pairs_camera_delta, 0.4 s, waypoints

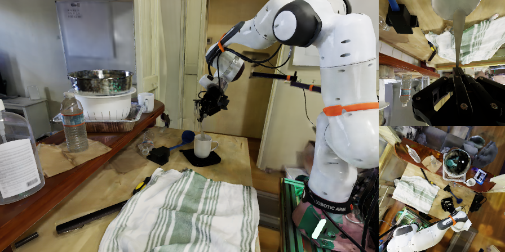R 48 -31 865, -43 79 -44, 86 21 -47, 6. Camera 507, 5 -93 -37

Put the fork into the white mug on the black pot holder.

position x=+0 y=+64 z=+43 rotation rx=+0.7 ry=-0.3 rz=+0.6 grip=-6
